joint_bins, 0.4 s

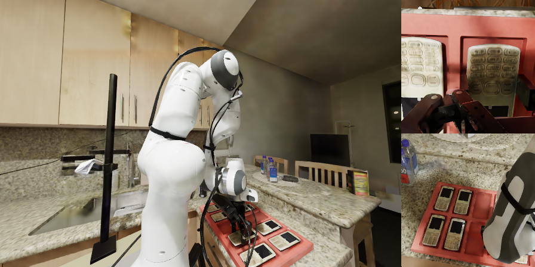R joints -1 16 -4 -164 -23 182 36, 337 1 39, 2 -1 -100, 29 96 -1, 55. Camera -126 -287 467, 65 76 5, 76 -65 -1

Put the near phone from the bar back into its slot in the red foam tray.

128 128 128 128 128 128 128 116
